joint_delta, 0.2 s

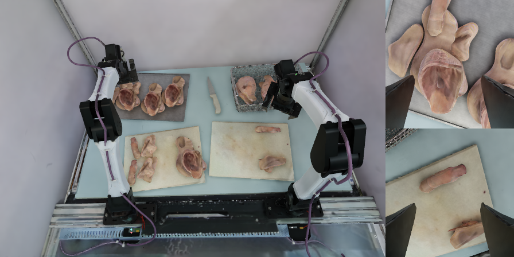R joints 6 93 78 -54 14 31, 346 -294 147, 37 -20 -91, -48 -88 0, 83. L joints 4 135 124 -39 -7 -5, 584 368 123, 63 16 -76, 22 -98 -2, 83. Camera -200 16 931, 53 4 -85, -2 -100 -6

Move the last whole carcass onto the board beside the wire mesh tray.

R500500500500500500501 L509541523487497493501
